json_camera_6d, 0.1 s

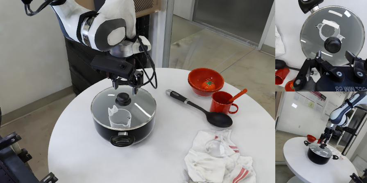R -44 -4 895, 2 77 64, -89 -28 37, 75. Camera 737, 0 -77 -63
{"arm": {"position": [-0.044, -0.004, 0.895], "rotation": [-0.463, 0.572, -0.677, -0.886, -0.283, 0.366], "gripper": 0.075}}

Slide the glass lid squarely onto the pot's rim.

{"arm": {"position": [-0.052, -0.060, 0.836], "rotation": [-0.465, 0.555, -0.690, -0.885, -0.295, 0.360], "gripper": 0.075}}
